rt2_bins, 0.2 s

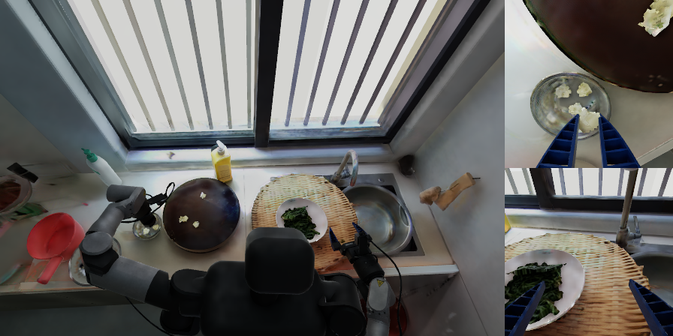R 313 -355 149, 93 24 -28, 25 -97 -1, 102. L 343 494 95, 1 0 -100, -66 -75 0, 22. Camera -99 30 1244, 55 1 -84, 2 -100 1

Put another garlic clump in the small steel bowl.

0 128 128 128 128 128 128 0 127 138 99 128 127 129 206
